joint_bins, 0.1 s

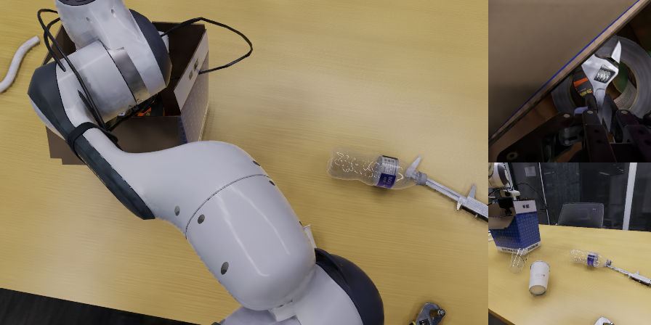R joints 32 46 15 -58 -12 106 79, 582 513 161, 2 5 -100, 54 84 5, 14. Camera 219 216 989, 33 7 -94, 21 -98 0

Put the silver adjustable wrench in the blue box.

127 128 129 128 127 128 128 1
